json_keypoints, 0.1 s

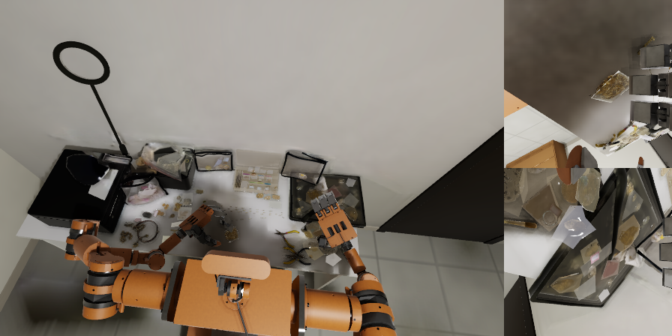R 397 -369 124, 17 -27 -95, -89 38 -26, 112, tips -127 -32 146, -221 -158 112, -197 -190 111, -170 -216 97. L 295 132 76, -55 -54 -64, 80 -12 -59, 75, tips -133 53 134, -167 137 129, -143 166 127, -119 190 104. Camera -89 -36 1356, 53 4 -85, 10 -99 2
{"right": {"points": [377.0, -336.6, 237.4, 455.5, -393.8, 140.8, 338.0, -343.8, 106.2], "thumb": [-127.5, -32.4, 146.3], "index": [-221.1, -158.3, 111.6], "middle": [-197.2, -190.1, 110.8], "ring": [-170.2, -216.2, 97.0]}, "left": {"points": [361.2, 196.6, 152.1, 332.7, 126.3, 47.8, 257.0, 137.9, 103.8], "thumb": [-132.9, 52.6, 134.5], "index": [-167.0, 137.1, 128.6], "middle": [-143.1, 166.0, 127.4], "ring": [-118.5, 189.9, 103.9]}}

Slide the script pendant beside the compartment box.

{"right": {"points": [376.9, -334.5, 237.9, 455.4, -390.5, 140.7, 338.1, -340.8, 106.7], "thumb": [-127.9, -32.8, 146.0], "index": [-221.1, -158.5, 112.2], "ring": [-169.6, -215.7, 97.3]}, "left": {"points": [363.2, 212.4, 150.8, 339.9, 140.1, 46.7, 264.0, 145.8, 102.4], "thumb": [-132.9, 52.8, 134.3], "middle": [-143.4, 166.2, 127.3], "ring": [-118.1, 189.6, 104.6]}}
